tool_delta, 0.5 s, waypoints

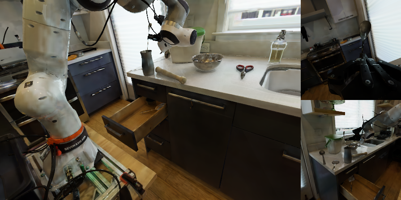R -24 135 1022, -63 2 78, 74 31 59, 3. Camera 369, -7 50 86, 99 13 0

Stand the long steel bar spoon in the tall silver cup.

R499508503499500498497
